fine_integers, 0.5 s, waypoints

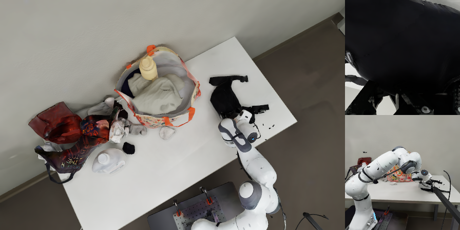R 622 -453 40, 71 -7 -71, 10 99 1, 65. Camera 347 59 1599, 24 -10 -97, -39 -92 0
62202,-45277,4001,1208,23510,-428,6548

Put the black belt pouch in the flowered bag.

63650,-45656,5096,1766,28055,-316,6547
